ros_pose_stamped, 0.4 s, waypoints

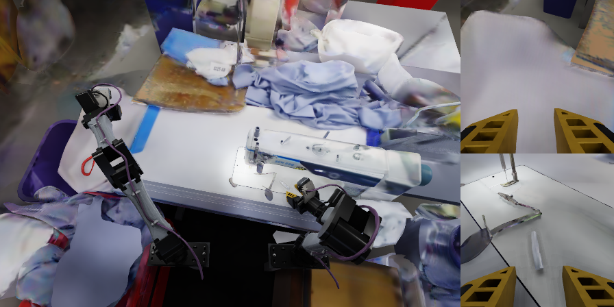R 238 -209 113, 70 55 -44, 62 -79 0, 37. L 569 553 158, 72 13 -68, 19 -98 0, 28. Camera -84 41 1045, 46 0 -89, 2 -100 1
right_pose: {position: {x: 0.2377, y: -0.2089, z: 0.1131}, orientation: {x: -0.803, y: -0.278, z: -0.498, w: 0.172}}
right_gripper: {position: 0.0373}
left_pose: {position: {x: 0.5693, y: 0.5528, z: 0.1584}, orientation: {x: -0.913, y: -0.086, z: -0.398, w: 0.036}}
left_gripper: {position: 0.0282}

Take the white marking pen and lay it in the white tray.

right_pose: {position: {x: 0.2553, y: -0.1950, z: 0.1020}, orientation: {x: -0.804, y: -0.287, z: -0.489, w: 0.178}}
right_gripper: {position: 0.0364}
left_pose: {position: {x: 0.5691, y: 0.5529, z: 0.1585}, orientation: {x: -0.913, y: -0.086, z: -0.398, w: 0.036}}
left_gripper: {position: 0.0294}
